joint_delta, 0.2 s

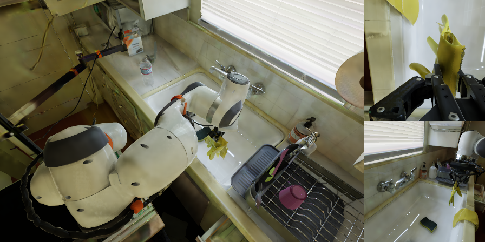R joints -110 51 96 -129 -55 110 103, 460 -190 294, -2 3 -100, 100 4 -2, 21. Camera 60 -463 1006, 36 50 -79, 81 -59 0

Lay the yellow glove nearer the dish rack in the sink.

R551495429495448559537479
